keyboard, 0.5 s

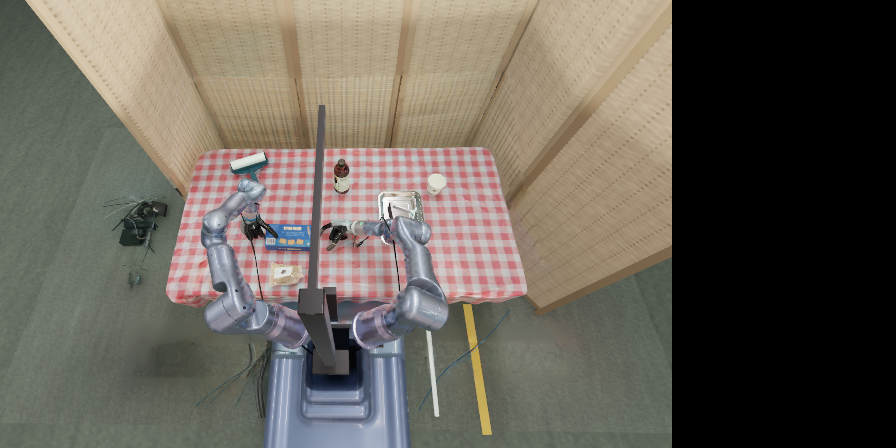R -74 1263 563, -85 10 -52, -41 51 76, 90, tips -23 76 134, -29 152 141, -36 76 94, -43 81 71, -59 82 62. L -288 1245 579, 73 64 -24, -57 77 30, 96, tips 10 72 136, 21 154 138, 28 70 89, 39 77 69, 54 78 61. Camera 1309, -2 89 45, 100 2 0

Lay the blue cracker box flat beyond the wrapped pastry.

R> x1 L> a1 r1 x1
